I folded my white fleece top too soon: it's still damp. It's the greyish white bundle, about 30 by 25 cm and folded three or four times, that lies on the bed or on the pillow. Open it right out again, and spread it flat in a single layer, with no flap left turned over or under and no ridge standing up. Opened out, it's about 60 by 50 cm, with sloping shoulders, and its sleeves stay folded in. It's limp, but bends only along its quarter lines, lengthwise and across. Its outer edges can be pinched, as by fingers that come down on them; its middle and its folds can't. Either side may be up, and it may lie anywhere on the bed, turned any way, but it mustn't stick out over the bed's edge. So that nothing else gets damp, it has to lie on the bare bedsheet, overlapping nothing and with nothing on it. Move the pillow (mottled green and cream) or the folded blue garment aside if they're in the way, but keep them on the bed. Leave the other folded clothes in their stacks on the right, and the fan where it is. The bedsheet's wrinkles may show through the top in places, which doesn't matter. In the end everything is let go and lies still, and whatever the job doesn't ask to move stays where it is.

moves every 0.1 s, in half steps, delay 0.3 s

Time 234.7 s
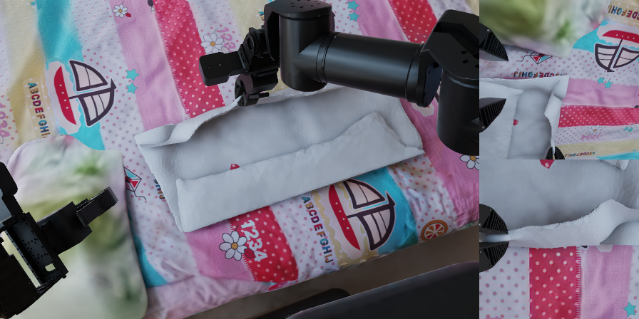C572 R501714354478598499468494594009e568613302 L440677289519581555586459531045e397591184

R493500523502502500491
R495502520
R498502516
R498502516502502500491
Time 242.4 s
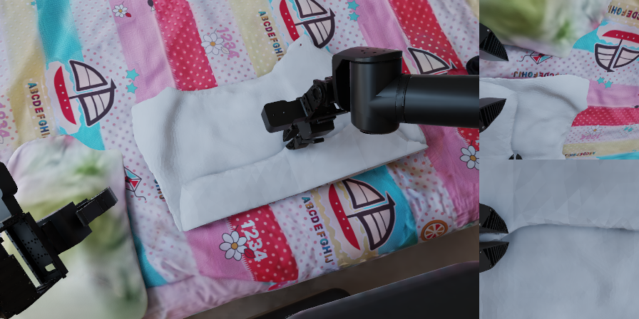C572 R528726332476597493468499595010e601616297 L440677289519581555586459531045e397591184

R507504495
R507504495
R507504495
R507504495
R507504495
R507504495
R507504495
R507504495
R507504495
R507504495
R507504495
R512476512
R518448531
R518424527504502501491
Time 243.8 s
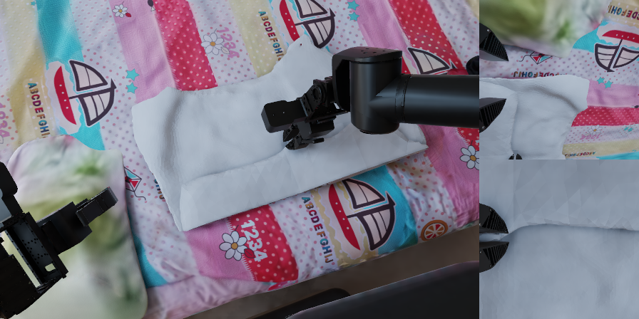C572 R528726332476597493468499595010e601616297 L440677289519581555586459531045e397591184

R514410512510502503491
R508412483517500506491
R506416471525500510491
R509426453525498510491
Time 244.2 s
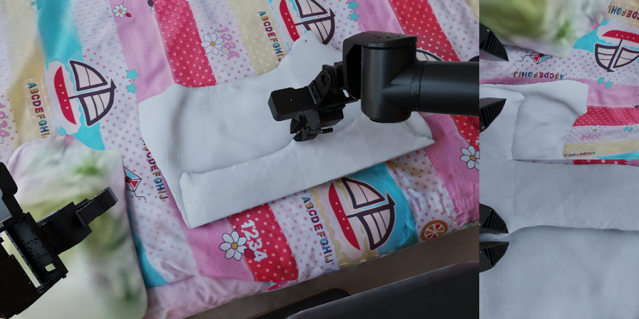C572 R532716333477597492468500595010e606611298 L440677289519581555586459531045e397591184

R514436443525498510491
R517452438525498510491e563494454
R519466434521500507491e553500453
R515480448514500504491
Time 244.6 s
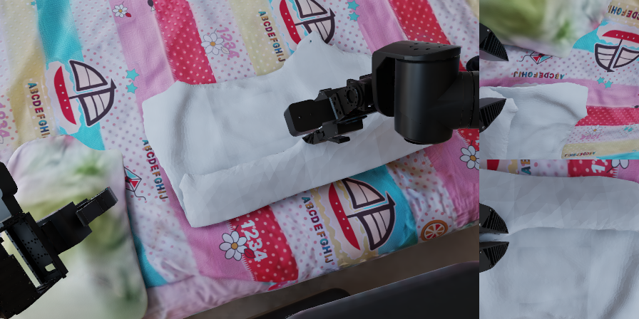C572 R535701326471595509469482593010e620604293 L440677289519581555586459531045e397591184

R515488448514500504491
R520490442519500507491
R518496442514498504491
R518506442514500504491
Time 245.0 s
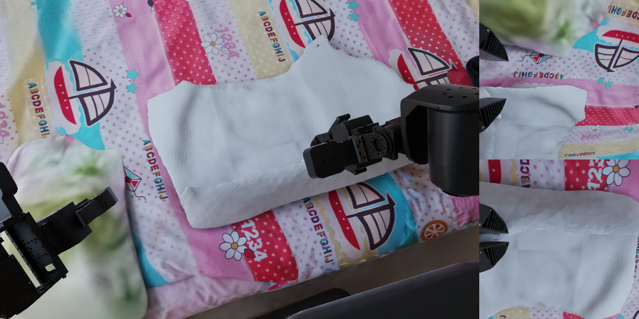C572 R538694315466591523470467589010e630603285 L440677289519581555586459531045e397591184

R521510438517500506491
R521514440510500503491
R520522444512500504491
R518528442518500505491
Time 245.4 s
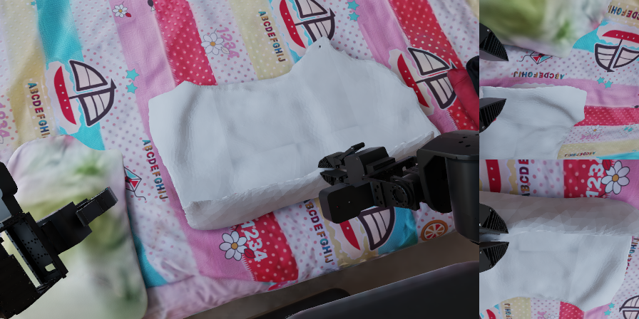C572 R541694305462585535472453584010e635604279 L440677289519581555586459531045e397591184

R520530442510500501491
R515536448512498504491
R513542453517498506491
R515544452510500503491
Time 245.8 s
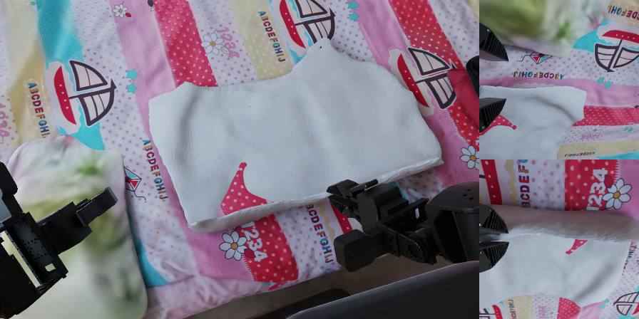C572 R545698294459580545474443578010e637608274 L440677289519581555586459531045e397591184

R513548463510500501491e496536471
R510552473514500504491
R510556471510500503491
R500500500500500500491
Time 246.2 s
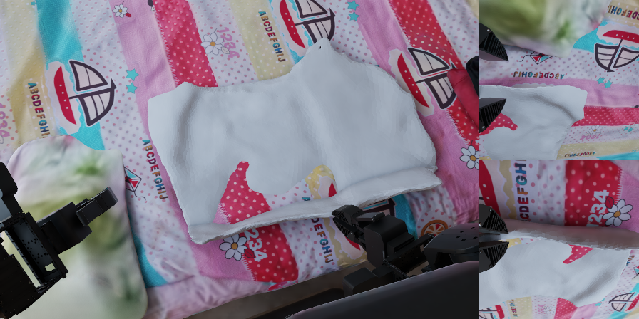C572 R547704286456572554476433571010e637613269 L440677289519581555586459531045e397591184

R500500500500500500491
R495502503
R501510496
R499498504
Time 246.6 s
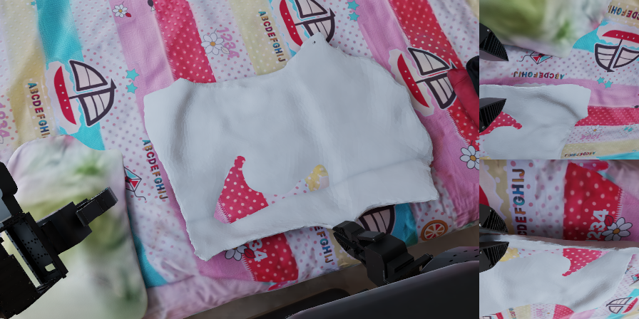C572 R548710281455570556478431568010e636618265 L440677289519581555586459531045e397591184

R499498504
R500504502496500499491
R500512500492500497491
R500512502492500497491
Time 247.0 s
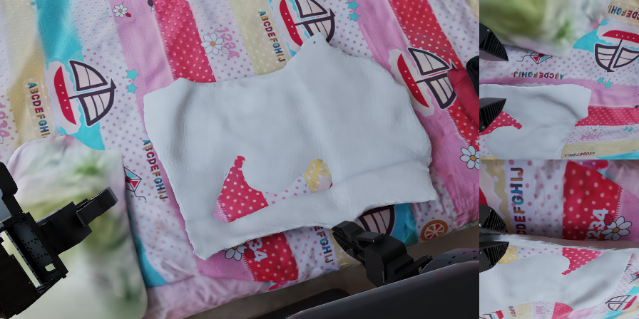C572 R548711280454569556478430568010e636619265 L440677289519581555586459531045e397591184

R500510502492500497491
R500510502492500497491
R499506504494500499491
R499508506494500499491
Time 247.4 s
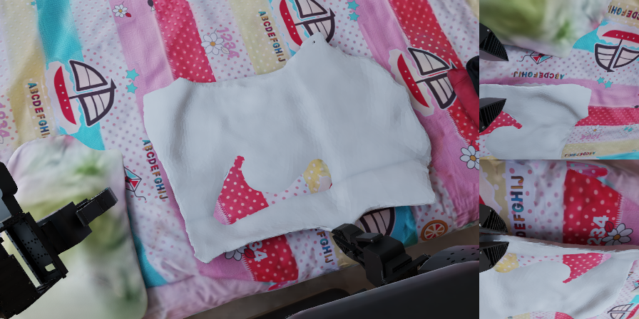C572 R549714279456573552476435572010e636618266 L440677289519581555586459531045e397591184

R499510504492500497491
R499510504492500497491
R500510502492502499491
R500512502490502499491
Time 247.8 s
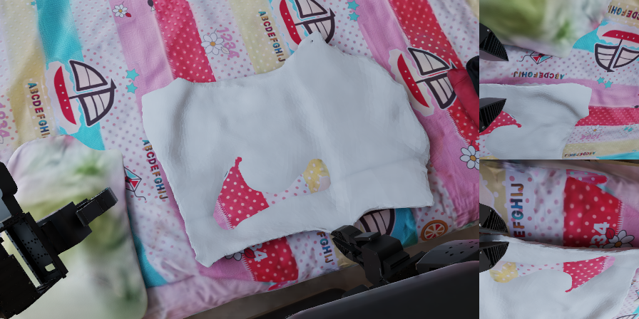C572 R549716278457577547475440576010e636618267 L440677289519581555586459531045e397591184

R502508502492500497491
R499502504
R499498504
hold
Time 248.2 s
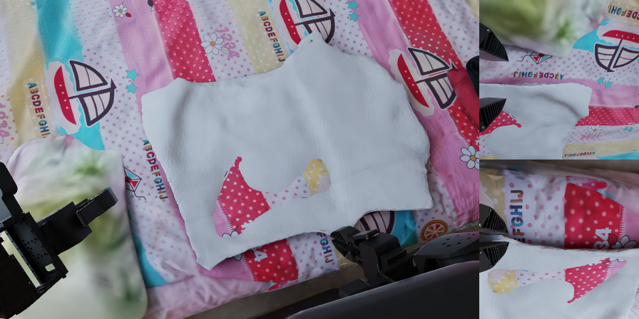C572 R549719278459581542474446580010e635618268 L440677289519581555586459531045e397591184

hold
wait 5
R502498500500500500537
R502494500500500500537
R505486497498500500530
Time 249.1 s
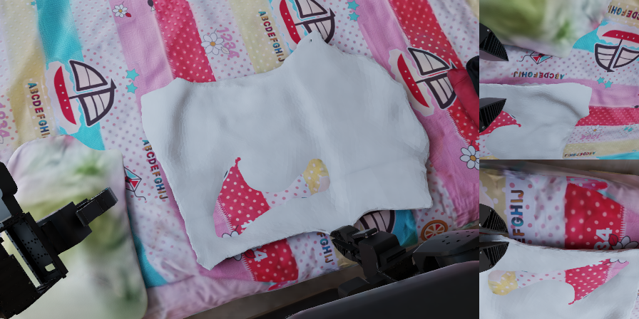C572 R549719278459582541474446580010e635617268 L440677289519581555586459531045e397591184

R505480497494500497513
R508458501485500494500
R509436505475502492500
R501428553480506495500
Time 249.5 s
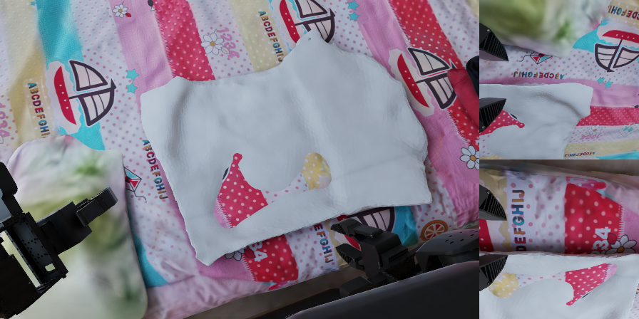C572 R550717278460582540474448581043e636615268 L440677289519581555586459531045e397591184

R493434590486508498500
R491436608488510498500
R491436606488510496500
R491434608488508496500
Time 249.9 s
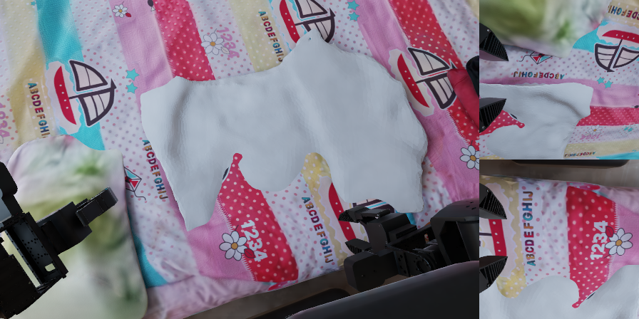C572 R552706282465590526473463589045e639606271 L440677289519581555586459531045e397591184

R495436608488510496500
R494438610488510496500
R493440608488510496500
R495462566494506497500e486504516
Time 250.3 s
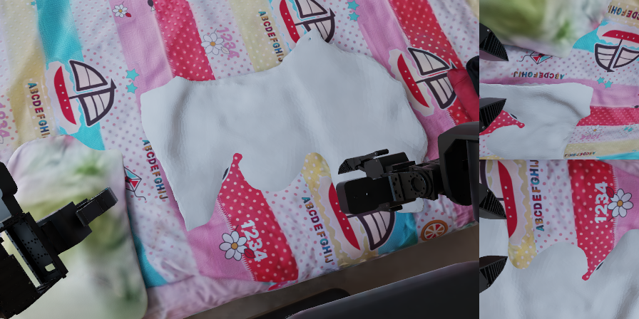C572 R551694302470594517478476594045e639599277 L440677289519581555586459531045e397591184

R496486526e496508501
R499506494
R501504496
R501504496
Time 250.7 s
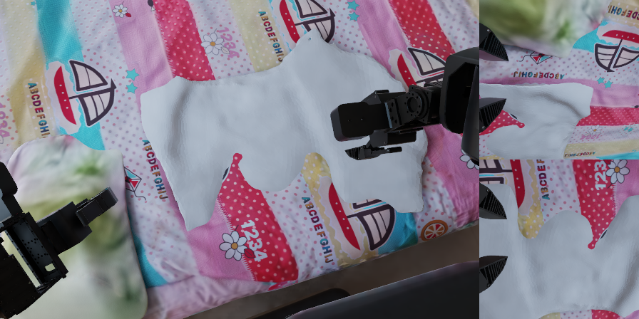C572 R550684318473595513482482597045e636597281 L440677289519581555586459531045e397591184

R501504496
hold
hold
hold
hold
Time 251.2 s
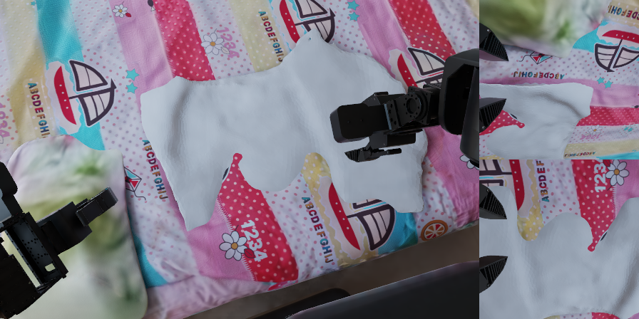C572 R550684318473596512482483597045e636598281 L440677289519581555586459531045e397591184

hold
hold
hold
hold
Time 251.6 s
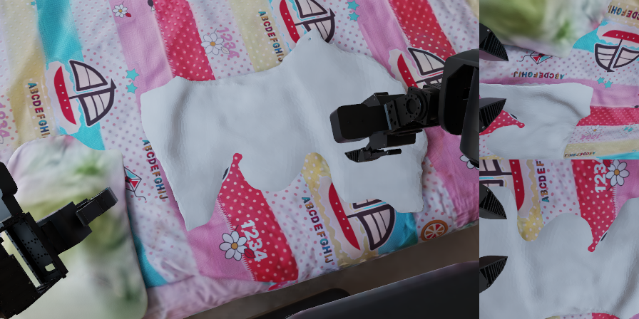C572 R550685318473596512482483597045e636598281 L440677289519581555586459531045e397591184

hold
hold
hold
hold
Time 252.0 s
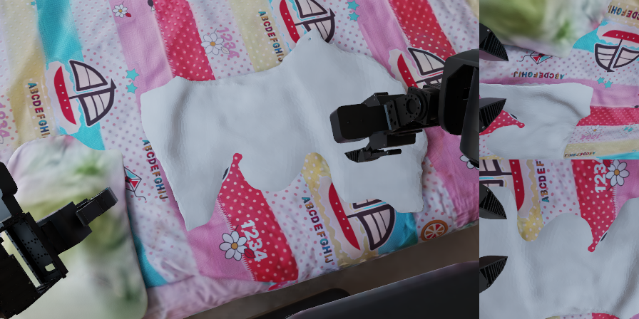C572 R550685318473596512482483597045e636598281 L440677289519581555586459531045e397591184

hold
hold
hold
hold
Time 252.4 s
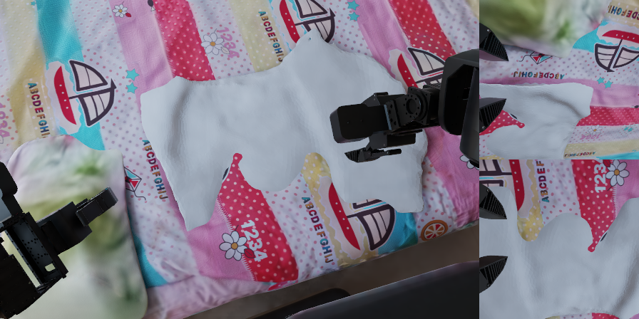C572 R550685318473596512482483597045e636598281 L440677289519581555586459531045e397591184

done
